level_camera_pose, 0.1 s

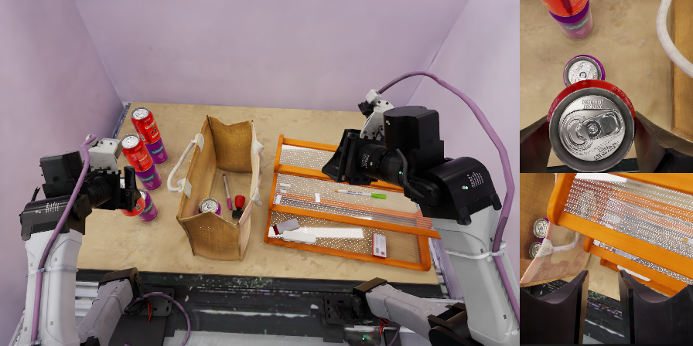R 167 490 343, -38 61 69, 92 35 20, 26. L -330 635 359, 8 68 73, 99 -1 -11, 67. Camera 860, 2 83 55, 100 -2 0
R542623336462561569592535520026 L417659340508568573599499489067

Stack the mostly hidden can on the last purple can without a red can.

L415659348510569572599498488050
